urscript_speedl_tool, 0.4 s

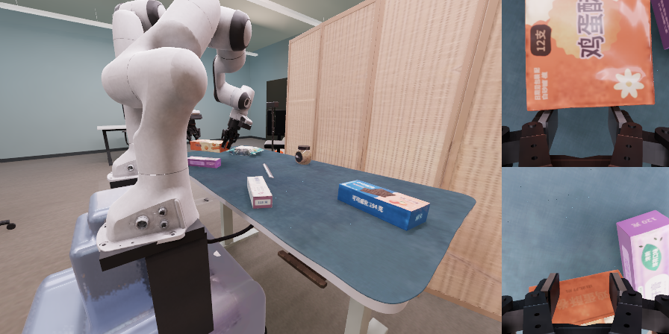R -139 190 1125, -39 92 -4, -49 -24 -84, 42. L -356 191 1254, 24 96 -17, -52 -2 -85, 42. Camera 291, 0 27 96, 100 0 0

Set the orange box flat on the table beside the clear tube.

speedl(in_tool([0.130, 0.071, -0.081, 0.18, -0.14, 0.50]), a=5) # right
rq_move(130) # right
speedl(in_tool([0.168, -0.056, 0.012, -0.18, 0.01, 0.51]), a=5) # left
rq_move(130) # left
